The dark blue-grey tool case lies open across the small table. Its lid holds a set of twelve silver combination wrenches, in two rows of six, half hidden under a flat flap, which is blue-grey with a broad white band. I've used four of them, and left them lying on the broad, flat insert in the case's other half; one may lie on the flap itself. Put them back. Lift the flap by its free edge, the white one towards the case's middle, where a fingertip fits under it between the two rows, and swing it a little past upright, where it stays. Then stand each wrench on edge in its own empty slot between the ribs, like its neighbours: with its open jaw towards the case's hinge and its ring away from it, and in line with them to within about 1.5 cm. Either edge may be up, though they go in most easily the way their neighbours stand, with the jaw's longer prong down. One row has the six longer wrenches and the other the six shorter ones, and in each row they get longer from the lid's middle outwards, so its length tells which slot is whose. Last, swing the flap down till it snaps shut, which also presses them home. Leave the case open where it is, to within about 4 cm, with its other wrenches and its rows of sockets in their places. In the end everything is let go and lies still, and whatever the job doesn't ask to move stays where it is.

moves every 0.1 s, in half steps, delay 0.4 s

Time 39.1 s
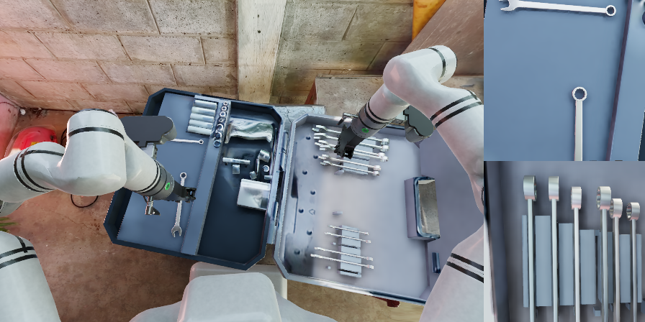C571 R563667315496600501482500402004e583580265 L464656279508600502600492497019e409590268

L489510498499500504500
L487512498e498494498
L490512500499500506500e500492498
L490508502
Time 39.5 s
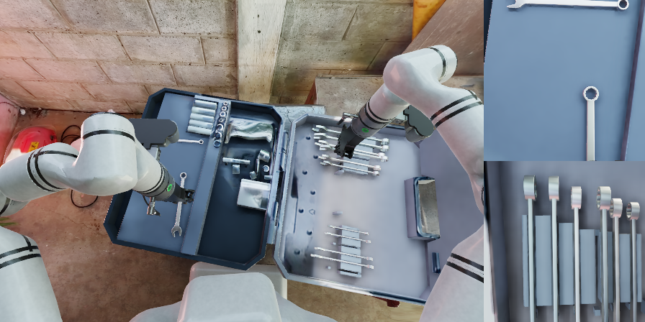C571 R563667315496600501482500402004e583580265 L462659279503600501600497495019e410591268

L496504501
L496502501
L496502501
L496502501
